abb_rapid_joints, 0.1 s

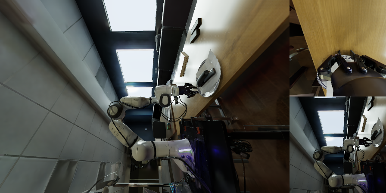R joints 5 39 -3 -140 21 179 55, 443 -11 14, 1 0 -100, 96 28 1, 44. Camera 184 -760 414, 27 96 3, 0 3 -100
MoveAbsJ [5.4,39.2,-2.7,-139.6,21.0,179.1,54.7], vmax, fine, tool0;
g_MoveTo 44.5;

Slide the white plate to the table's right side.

MoveAbsJ [0.3,40.0,-3.4,-136.9,18.6,176.7,50.2], vmax, fine, tool0;
g_MoveTo 44.9;
